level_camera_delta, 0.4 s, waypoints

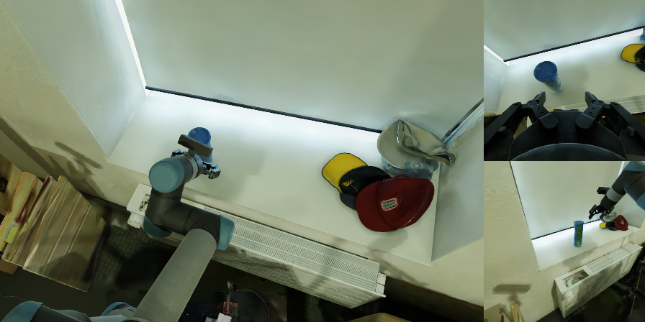R -123 994 512, 19 81 55, 89 9 -44, 85. Camera 1257, 0 89 46, 100 0 0

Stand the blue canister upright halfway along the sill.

R480518526529488484500
